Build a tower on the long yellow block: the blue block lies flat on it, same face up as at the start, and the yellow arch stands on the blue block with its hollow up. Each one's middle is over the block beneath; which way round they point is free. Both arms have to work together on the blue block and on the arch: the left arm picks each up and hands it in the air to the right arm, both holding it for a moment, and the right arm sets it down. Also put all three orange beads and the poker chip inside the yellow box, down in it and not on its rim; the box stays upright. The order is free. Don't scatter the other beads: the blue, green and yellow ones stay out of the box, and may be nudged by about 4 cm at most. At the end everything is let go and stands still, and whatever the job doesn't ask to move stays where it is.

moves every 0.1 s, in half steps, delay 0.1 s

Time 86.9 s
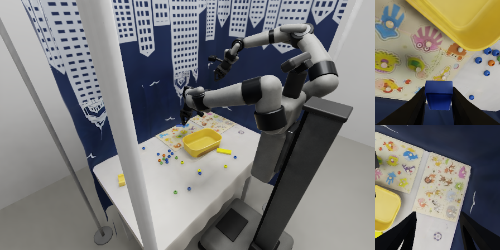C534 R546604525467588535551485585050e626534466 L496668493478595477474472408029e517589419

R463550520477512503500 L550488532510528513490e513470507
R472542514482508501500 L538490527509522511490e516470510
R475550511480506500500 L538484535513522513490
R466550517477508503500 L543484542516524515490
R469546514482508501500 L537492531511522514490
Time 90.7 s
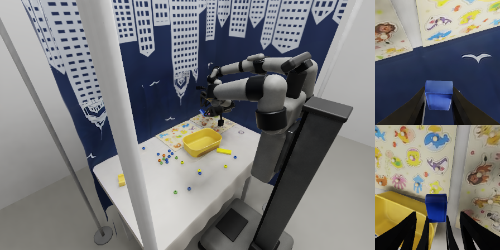C534 R528653527464593488564533569050e600571490 L530665519428558538436467430029e532586430

R494528486504498504500
R497516494
R497510500
R494510503
R492514500
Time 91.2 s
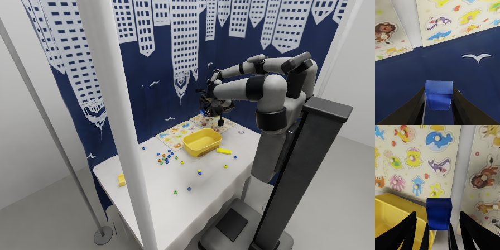C534 R527658525463592490562533571050e602572491 L530665519428558538436467430029e532586430

R490514499e499516504
R490512499e500516506
R494514500
R497510500500500500470
R497502500501498501470
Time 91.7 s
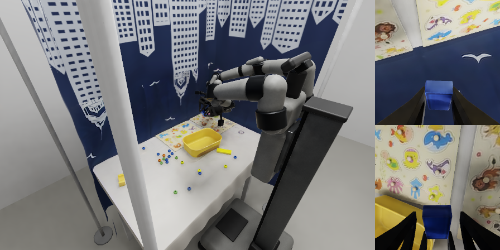C534 R526662525463592490563533570044e601575491 L530665519428558538436467430029e532586430

R493496499501498501482
R494496503501500501492
R496496504501500501492
R494496503501500501492
R496498501
R496498501
R497498500
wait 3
L501500499500500500518
L501500499500500500518
